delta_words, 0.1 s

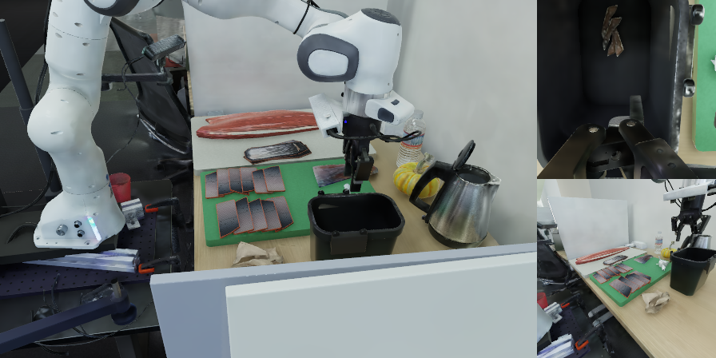R 182 535 761, -4 100 -1, -8 0 100, 54. Camera 741, 0 57 82, 100 0 0

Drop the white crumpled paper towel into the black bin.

R right 12 away 28 ccw 3 tipleft 1 open 15
